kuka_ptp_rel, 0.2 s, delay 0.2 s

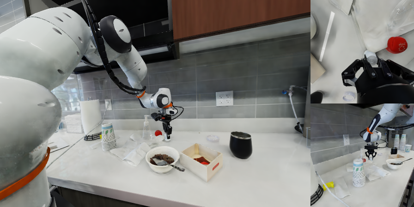R joints 10 38 -14 -102 13 139 38, 655 -40 29, 0 0 -100, 76 65 0, 36. Camera -12 -311 350, 88 46 -11, 46 -89 -8

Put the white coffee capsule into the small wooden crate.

PTP_REL {A1 -0.14, A2 -2.24, A3 -0.84, A4 0.09, A5 -0.51, A6 -2.31, A7 -0.43}
GRIP(0.3)
